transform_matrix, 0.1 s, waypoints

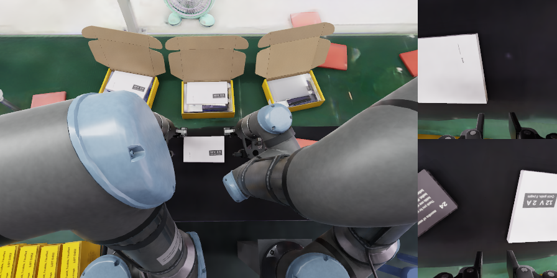R 436 -92 58, 24 22 -95, -11 97 20, 30. L 436 119 59, 24 -22 -95, 11 97 -20, 30. Camera 105 10 903, 35 -1 -94, -1 -100 1
right matrix: -0.965 -0.114 0.238 0.436 -0.060 0.973 0.223 -0.092 -0.257 0.201 -0.945 0.058; gripper: 0.030
left matrix: -0.964 0.109 0.241 0.436 0.055 0.974 -0.220 0.119 -0.258 -0.199 -0.945 0.059; gripper: 0.030

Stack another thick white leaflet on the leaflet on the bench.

right matrix: -0.963 -0.120 0.241 0.541 -0.063 0.972 0.228 -0.098 -0.262 0.204 -0.943 0.083
left matrix: -0.967 0.100 0.237 0.540 0.047 0.975 -0.217 0.115 -0.252 -0.199 -0.947 0.081
